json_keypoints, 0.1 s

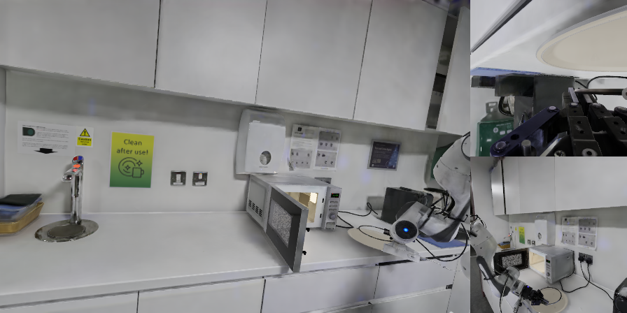R 408 -344 62, 40 -83 -38, 90 44 -1, 6. Camera -113 967 491, 86 -51 -10, -50 -86 11
{"arm": {"points": [359.8, -243.8, 108.1, 395.9, -349.4, 62.2, 419.6, -337.9, 61.8]}}

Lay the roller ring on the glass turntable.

{"arm": {"points": [359.2, -250.0, 87.0, 399.6, -351.7, 36.7, 417.9, -342.4, 36.7]}}
